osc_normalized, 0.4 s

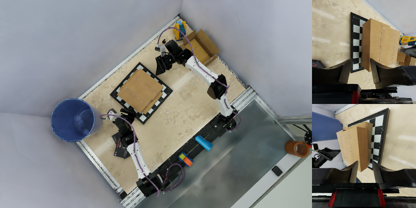R 516 -150 154, 35 68 -65, 10 -71 -69, 49. L 443 163 141, 67 -28 -69, 16 -85 50, 60. Camera 276 84 1353, 8 -7 -99, -66 -75 0

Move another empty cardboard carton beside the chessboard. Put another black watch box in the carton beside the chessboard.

[-0.091, -0.359, 0.138, -0.302, -0.355, 0.384, -0.26, -0.271, 0.336, -0.115, 0.465, -0.112, -0.640, -0.99]
